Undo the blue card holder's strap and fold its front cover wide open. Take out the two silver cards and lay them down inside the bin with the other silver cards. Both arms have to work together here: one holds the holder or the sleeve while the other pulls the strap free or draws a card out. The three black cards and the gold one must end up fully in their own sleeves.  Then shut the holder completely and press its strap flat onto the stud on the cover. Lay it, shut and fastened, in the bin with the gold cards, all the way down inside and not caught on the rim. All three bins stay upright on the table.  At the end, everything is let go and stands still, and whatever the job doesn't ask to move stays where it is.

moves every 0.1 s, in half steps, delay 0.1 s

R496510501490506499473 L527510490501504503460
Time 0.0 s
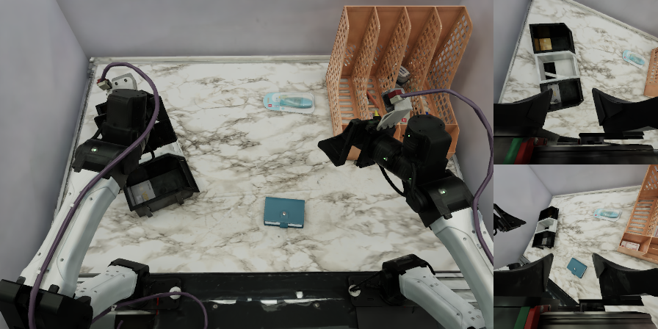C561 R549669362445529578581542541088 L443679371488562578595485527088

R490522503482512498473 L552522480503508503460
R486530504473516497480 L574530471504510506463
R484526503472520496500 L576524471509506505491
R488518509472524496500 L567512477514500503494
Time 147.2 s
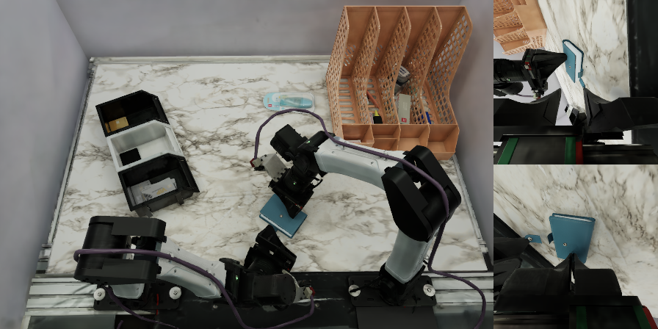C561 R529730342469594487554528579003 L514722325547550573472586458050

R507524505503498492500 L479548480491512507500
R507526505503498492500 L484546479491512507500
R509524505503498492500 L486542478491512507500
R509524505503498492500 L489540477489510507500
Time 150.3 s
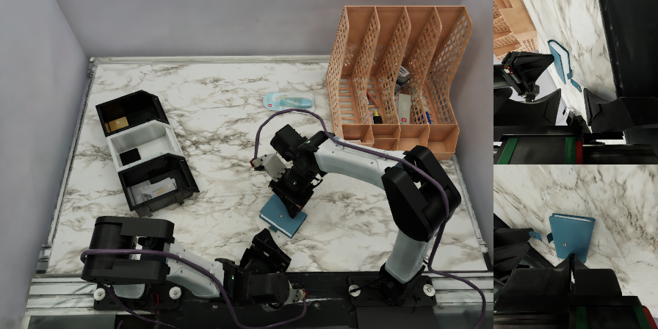C561 R529730342469594487554528579003 L512729325547555569466583456050

R509524505503498492500 L514476503
R507526505503498492500 L511470504
R507524505503498492500 L511462506
R507526505503498492500 L512456508
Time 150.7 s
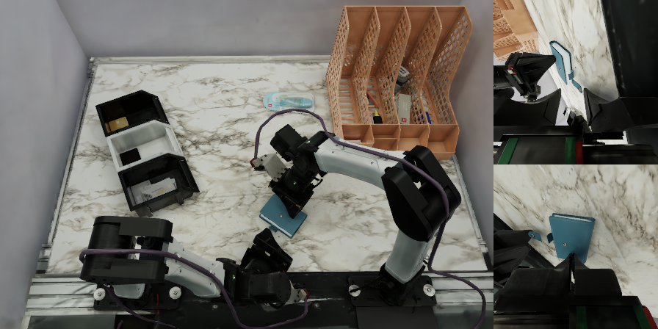C561 R529730342469594487554528579003 L513728325547555569466583456050

R507524505503498492500 L514456514
R507524505503498492500 L514460520
R507524505503498492500 L514468522
R507524505503498492500 L514474520
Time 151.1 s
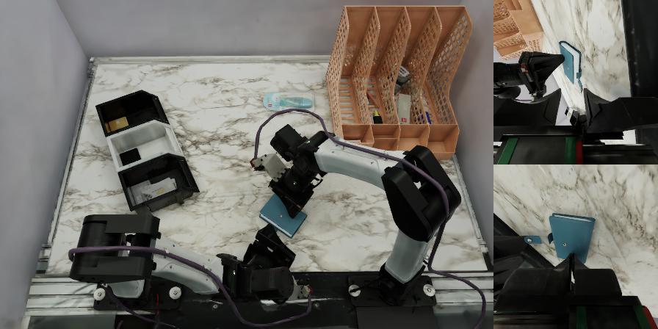C561 R529730342469594487554528579003 L514723327548555569468584456050

R509524505503498492500 L515478518
R509526505503498492500 L515478518
R509524505503498492500 L514480515
R507524505503498492500 L511482510
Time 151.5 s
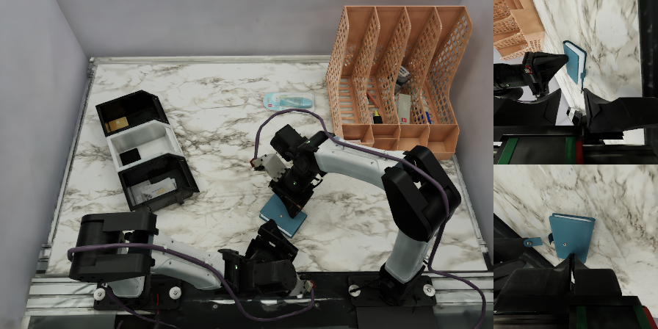C561 R529730342469594487554528579003 L515721329547555569467583456050

R507524505503498492500 L511484506
R507524505503498492500 L509486505
R507524505503498492500 L509486505
R507524505503498492500 L509486505
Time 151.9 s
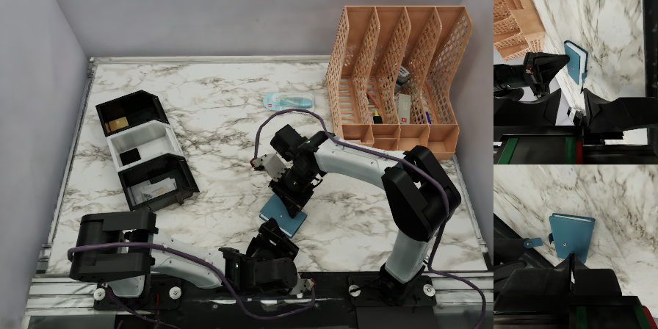C561 R529730342469594487554528579003 L516721329547556568466583456050

R507524505503498492500 L509486505
R507524505503498492500 L507488505
R507524505503498492500 L504492501
R509524505503498492500
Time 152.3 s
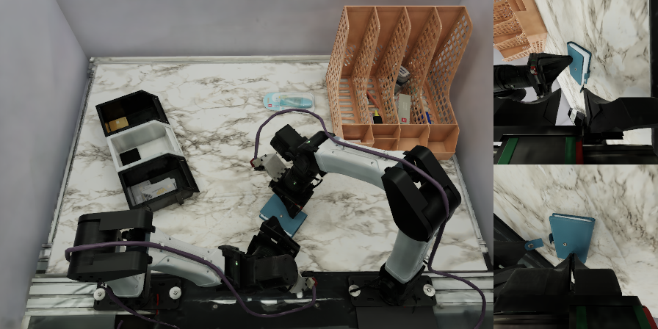C561 R529730342469594487554528579003 L516719330548555568466583456050

R509524505503498492500
R509524505503498492500
R507524505503498492500
R507524505503498492500
R507524505503498492500 L507502509
R507524505503498492500 L514504520
R507524505503498492500 L522504529
R507524505503498492500 L527506533
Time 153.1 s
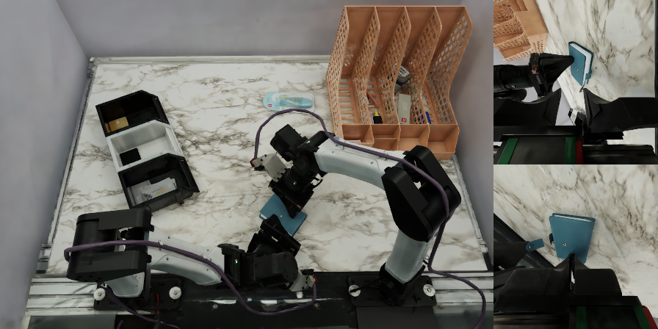C561 R529730342469594487554528579003 L517719331549555568467584456050

R509524505503498492500 L524512523
R509524505503498492500 L521516518501502503490
R509524505503498492500 L518518515501504503490
R507524505503498492500 L520516516499502502492
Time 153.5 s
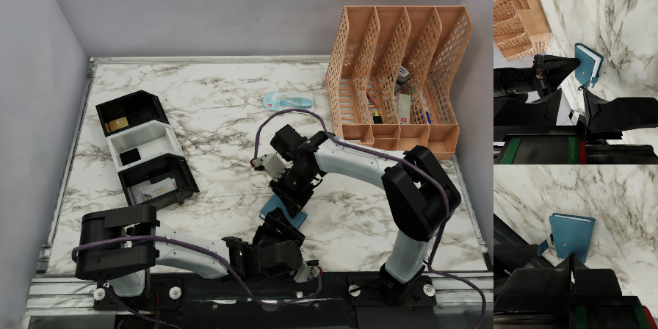C561 R529730342469594487554528579003 L520718335549554569468584456044

R507524505503498492500 L517514512
R507524505503498492500 L515514512499502502492
R507524505503498492500 L515518512499502502492
R507524505503498492500 L514520514499502502494
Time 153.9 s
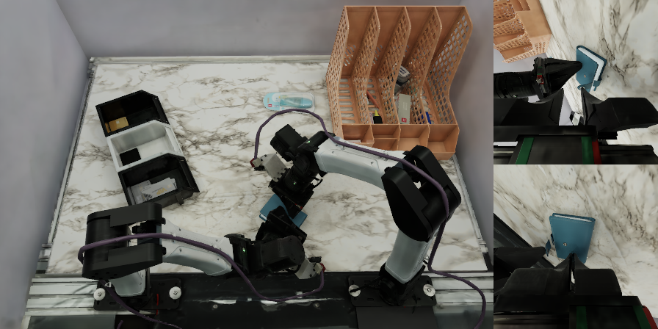C561 R529730342469594487554528579003 L521719337549555568467584456036

R507524505503498492500 L516514514
R509524505503498492500 L514512509
R509524505503498492500 L511510506
R507524505503498492500 L509510503
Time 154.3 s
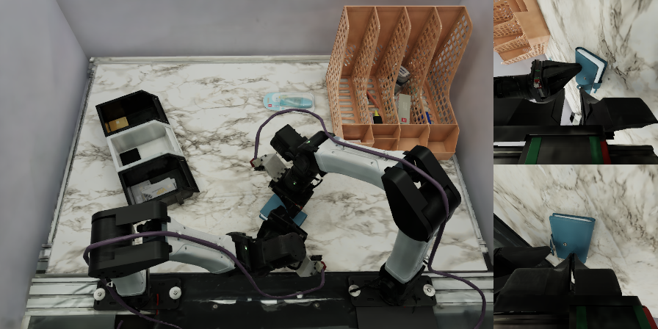C561 R529730342469594487554528579003 L522720339549555568467583456033

R507524505503498492500 L509510503
R507524505503498492500 L509510503
R509524505503498492500 L509510503
R507524505503498492500 L508508503
R507524505503498492500 L504506499
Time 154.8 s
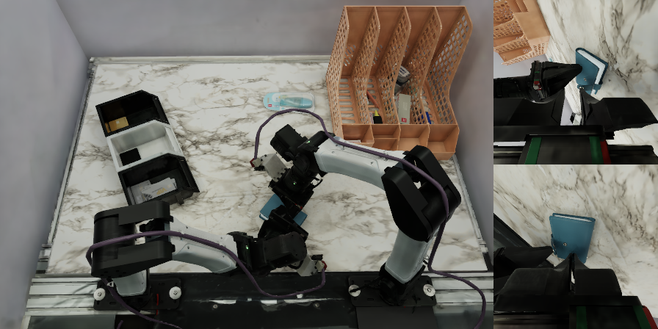C561 R529730342469594487554528579003 L523721339549555568466584457033

R507524505503498492500 L503504497
R509524505503498492500 L501504496
R509524505503498492500 L501504496
R507524505503498492500
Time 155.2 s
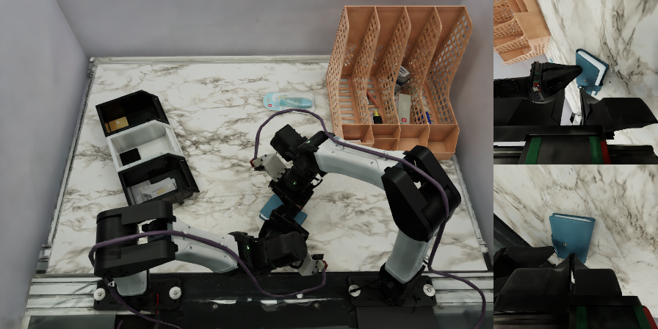C561 R529730342469594487554528579003 L523721340549555568467584457033

R507524505503498492500
R507524505503498492500
R509524505503498492500
R507524505503498492500 L502510501500500500490
R507524505503498492500 L504518501500500500490
R507524505503498492500 L505524504500500500483
R509524505503498492500 L505524504501500498490
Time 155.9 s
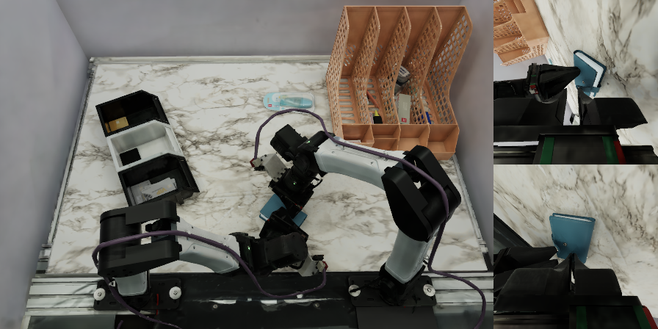C561 R529730342469594487554528579003 L524723340549555568467584457022

R509524505503498492500 L503524503500500500489
R507524505503498492500 L501522504500500500495
R507524505503498492500 L496514505
R507524505503498492500 L493510508
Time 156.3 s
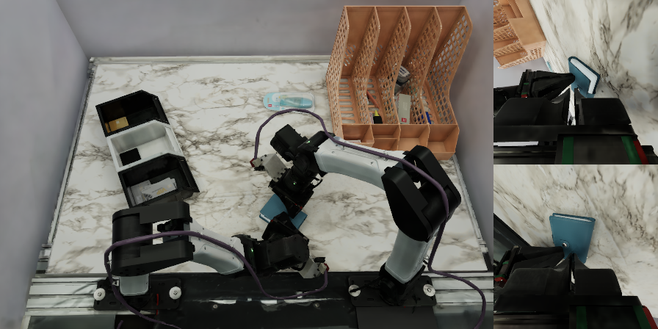C561 R529730342469594487554528579003 L526727339550555567466583456010

R507524505503498492500 L492512510
R507524505503498492500 L490512511
R507524505503498492500 L488516511503496503491
R509524505503498492500 L485518512503496503491
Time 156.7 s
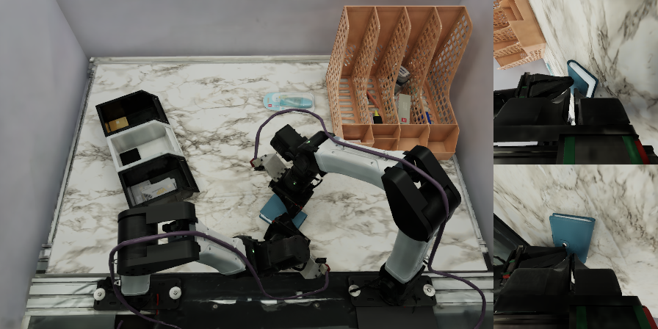C561 R529730342469594487554528579003 L527728339551555566467584456007

R509524505503498492500 L485518512503496503495
R507524505503498492500 L485512514503496503500
R507524505503498492500 L483512513502496505500
R507524505503498492500 L481512512502496505500
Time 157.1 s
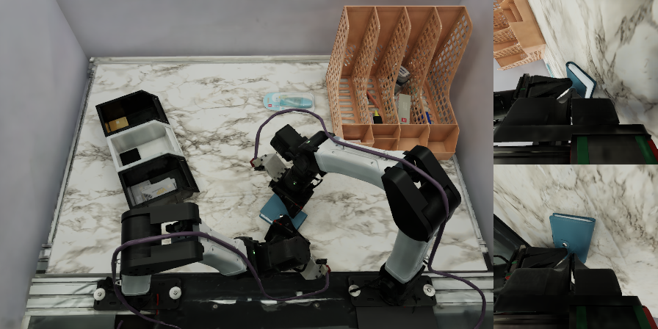C561 R529730342469594487554528579003 L527729339552554566468584456000

R509524505503498492500 L481512512502496505500
R507524505503498492500 L478512509502496507500
R507524505503498492500 L476512508502496507500
R507524505503498492500 L476510507501496509500
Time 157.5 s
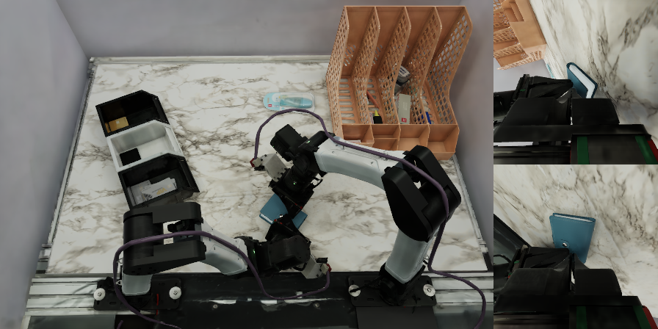C561 R529730342469594487554528579003 L528729340552553567469585456000

R507524505503498492500 L476510507501496509500
R509524505503498492500 L478510507501496509500
R509524505503498492500 L478510507501496509500
R509524505503498492500 L479510505501496509500
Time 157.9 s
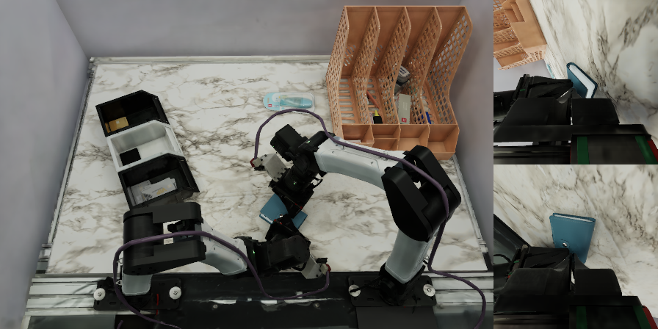C561 R529730342469594487554528579003 L528729340553553567469585457000

R507524505503498492500 L479510505501496509500
R508524503503498492500 L479510505501496509500
R507524505503498492500 L479510505501494509500
R507524505503498492500 L479510505501494509500
R507524505503498492500 L481508506502494507500
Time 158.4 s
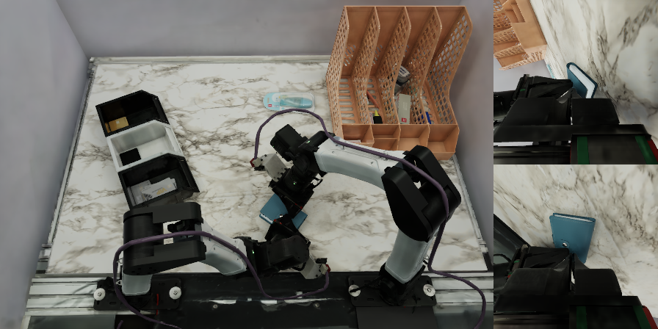C561 R529730342469594487554528579003 L528729340553553566469585457000

R509524505503498492500 L481508506502494507500
R509524505501498492500 L481508506502494507500
R509524505503498492500 L481508506502496507500
R507524505503498492500 L482508504502496507500
R508524503503498492500 L481508506502494507500
R507524505503498492500 L481508506502494507500
R507524505503498492500 L481508506502494507500
R507524505503498492500 L481508506502494507500
R507524505503498492500 L481508506502494507500
R511496512502502494500 L484500503502494507500
R512466521503506497500 L485494501502494507500
R511460523503506497500 L485492501502494507500
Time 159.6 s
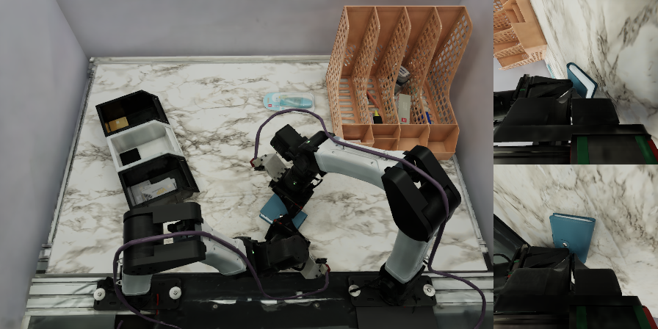C561 R529730342470595488554528579003 L528729340553553567469585457000

R518442540510508497500 L488484498500496506500
R517426553515508499500 L505476487
R514430550517506500500 L516474480496504494500
R521430560522502497500 L522468478496506488500
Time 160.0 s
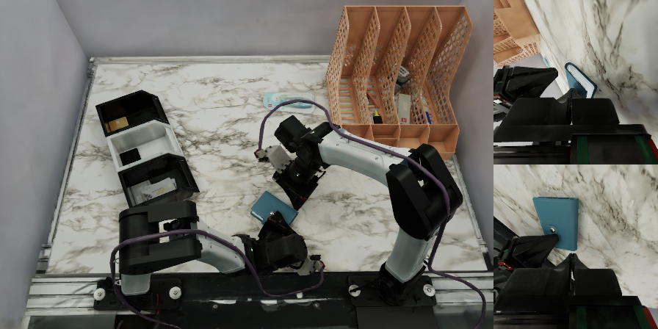C561 R532726348472596491558524577003 L522729342544556570463582457000

R530434566527500497500 L529464478495506483500
R537434576532500494500 L531460477496506482500
R542432587536500494500 L535458478495506477540
R541430589538498494500 L541458479496506475540
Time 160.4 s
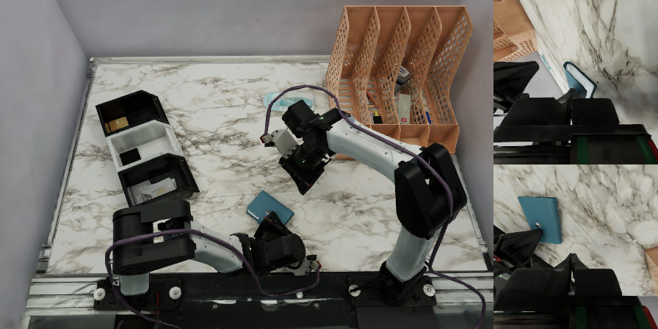C561 R537721357475597500560516578003 L519729342541558570460581456003

R537428587538498494500 L543460479495506473534
R525438566531496496500 L540486472490510481500
R513448543524498498500 L540486472488508481500
R503458522517496500500 L538484471485504478500
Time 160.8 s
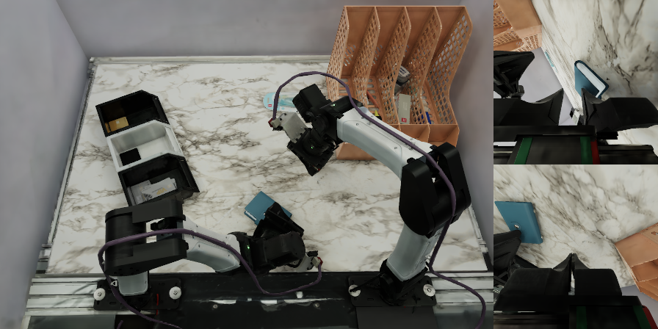C561 R542716367478597511561504579003 L519725343541555573464583457039

R497462514512498502500 L537482473481500474500
R495460513511498504500 L539480473480498472500
R493460513511500504500 L541478474477494469500
R493460513511500504500 L543476475474492465500
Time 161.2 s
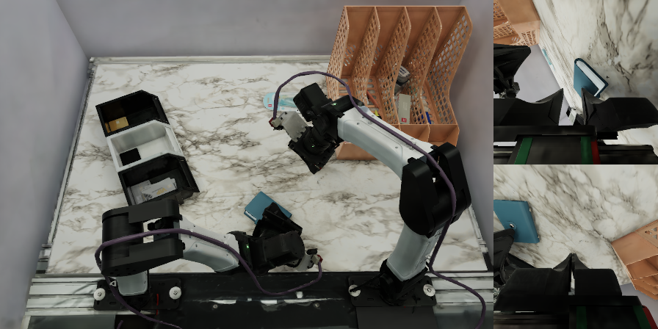C561 R543716368480597513560502580003 L517725342540556573469583453039

R494464511511500506500 L545474475473488463500
R497474508507500505500 L547472476470486460500
R499490502 L550470477468482457500
L552470478466480452500
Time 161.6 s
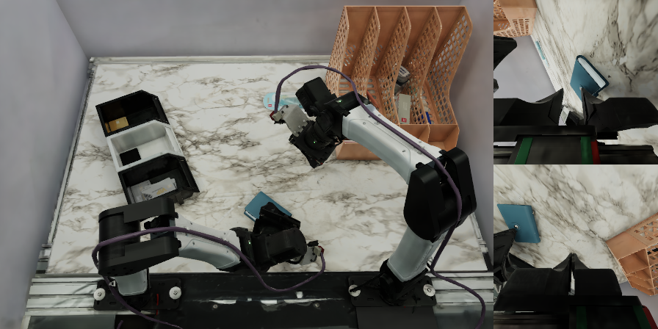C561 R542711370478596518560499580003 L516725343536559572481581444039

R499508497 L555468477463476449500
R499508497 L557466478462474444500
R498508499 L559464476462474444500
R498508499 L562462475465476443500
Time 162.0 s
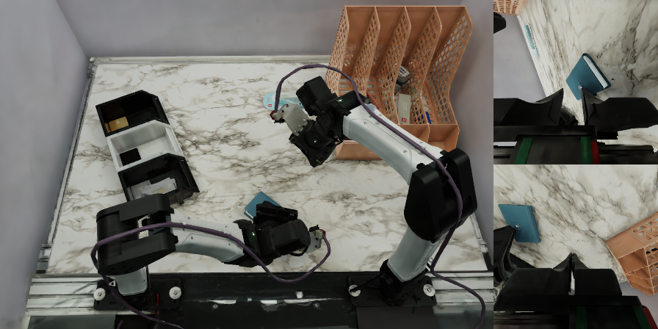C561 R542710370478596519560498580003 L514725343530563571500575433039

R498508499 L566462475468480446500
R499508497 L569460473470484447500
R498508499 L571458474469482444500
R498508499 L573456475466478441500
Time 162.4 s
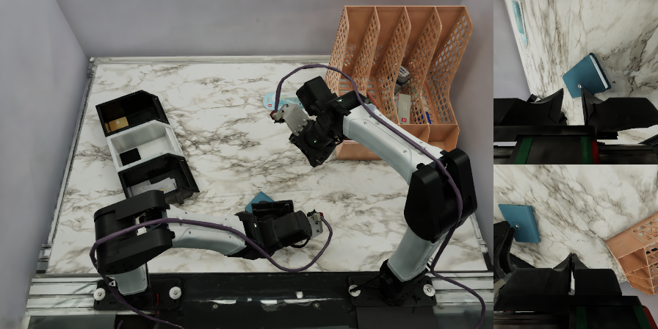C561 R542710370478596519560498580003 L512725344526568569520566428039

R500508500 L574454475464476439500
R500506500 L578452477465474437500
L580450477466474435500
L582448478468476436500
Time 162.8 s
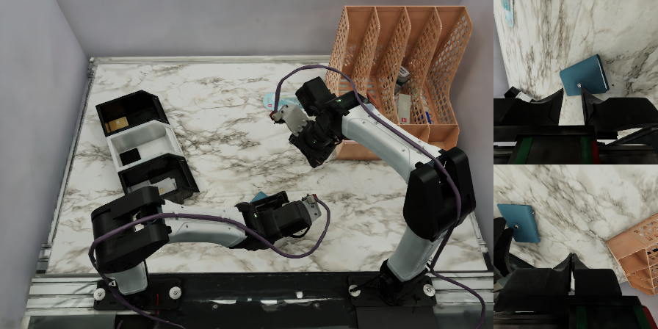C561 R542711370478596518560499580003 L511725344522573565541554426039

L586446479469478436500
L588444480473480438500
L590442481475482438500
L591442483477482439500
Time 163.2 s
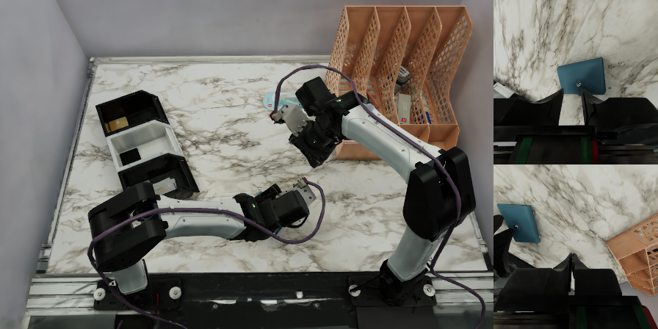C561 R542711370478596518560499580003 L510726344520577560560539430039

L593440484481486440500
L592438486482488443500
L594438486486490444500
L593436488487492447500
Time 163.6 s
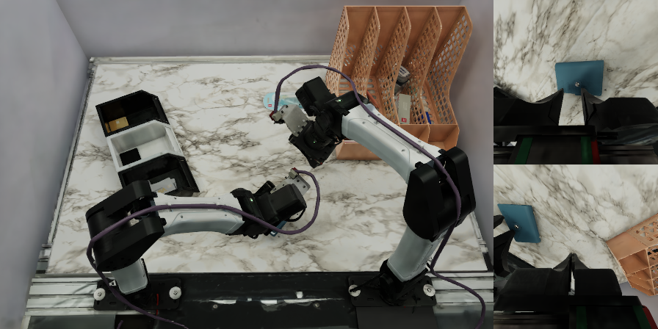C561 R542711370478596518559499580003 L510727343520581556572527436039

L594436491491494448500
L594434493492496451500
L593434495494498451500
L593434495495500454500
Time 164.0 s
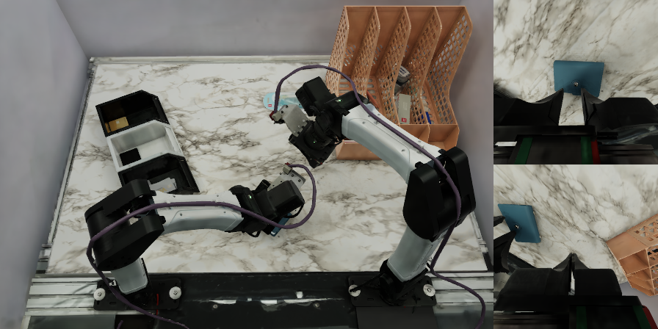C561 R542711370478596518559499580003 L510728342520582553579519441039

L593436495497504454500
L593436495500506458500
L595442495502508458500
L594448497503510461500
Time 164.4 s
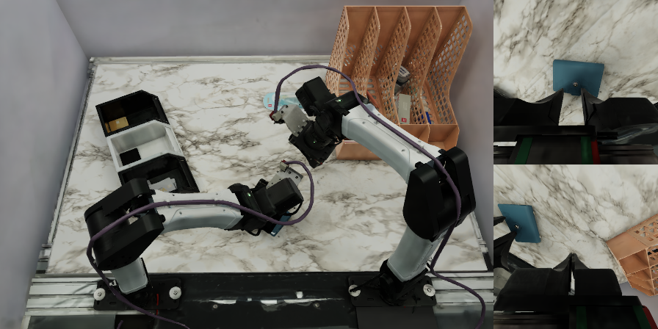C561 R542711370478596518559499580003 L510728342521583552582514444039

L596452498503510461500
L596456498503510461500
L594456497503510461500
L592456496502512463500
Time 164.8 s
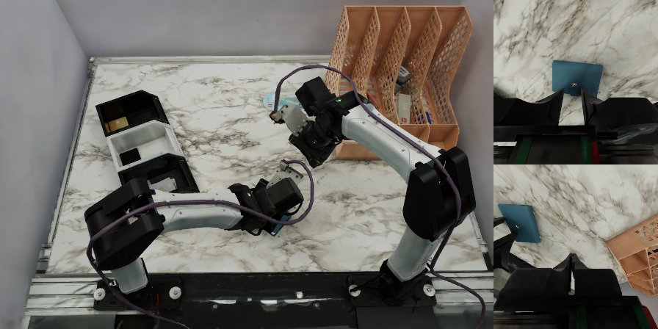C561 R542711370478596518559499580003 L511728343522583552582513445039

L589458495504512465500
L587458494504512465500
L587458494503512467500
L585458494503512467500
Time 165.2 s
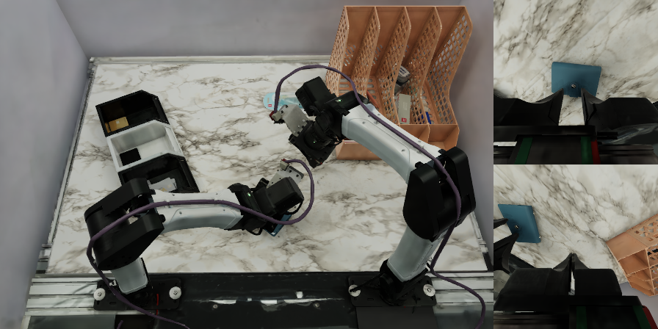C561 R542711370478596518559499580003 L512728343523582552582512445039

L580460496502510469500
L570462499504508472500
L557468501504506478500
L535480502503502486500
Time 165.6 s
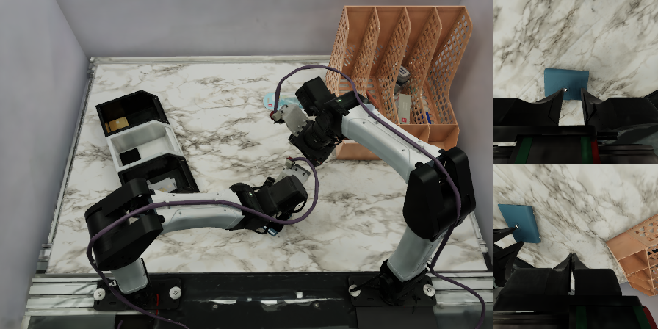C561 R542711370478596518559499580003 L519725342533580551581504442039

L516490503503500492500
L503498503
L497502503
L494504500
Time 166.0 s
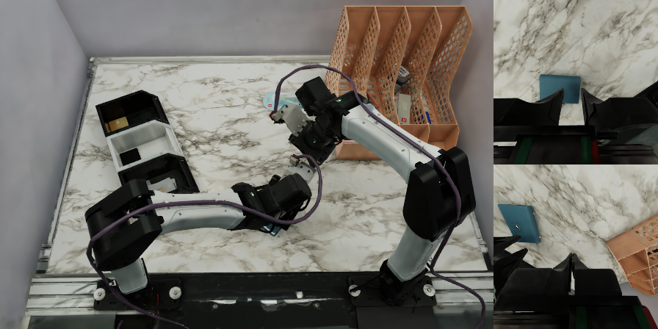C561 R542711370478596518559499580003 L523722343538577551581500441039

L491506501
L492506499
L492506499
L492506499
L492506499
L492506499
L494504500
L477508500501504504500
L464508500501506504500
L455510501501508503500
L471494505503508499500
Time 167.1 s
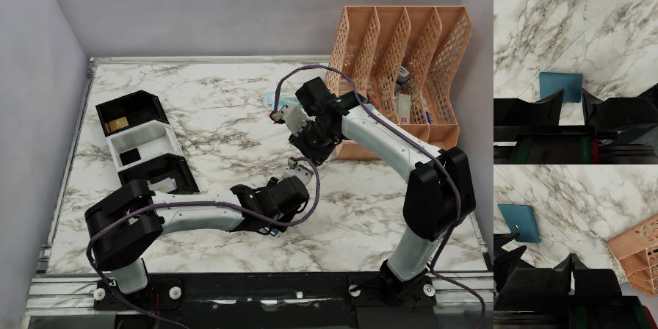C561 R542711370478596518559499580003 L520725341535579550580502441039

L484480509503508492500
L492476510503510491500
L487484506503510492500
L483488505502510494500
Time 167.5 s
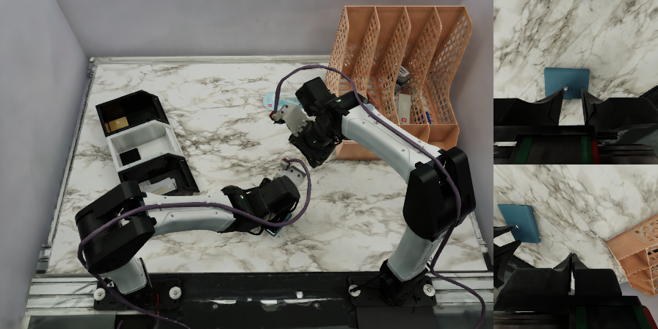C561 R542711370478596518559499580003 L516725342536579550579502439039

L485488505502510494500
L487486506502510494500
L490486505502510494500
L496484505502508494500
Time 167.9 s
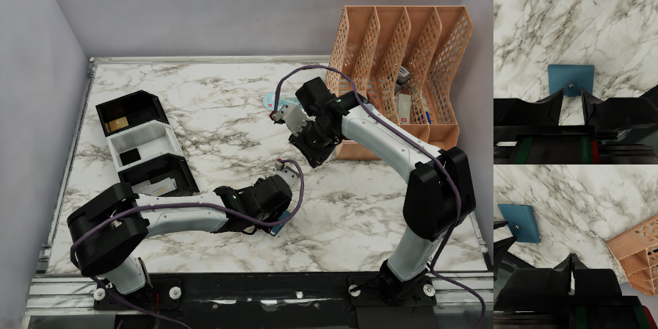C561 R542711370478596518559499580003 L512726342537579549578502438039

L501484503502506494500
L503486503502506494500
L503486503502506494500
L503486503502506494500
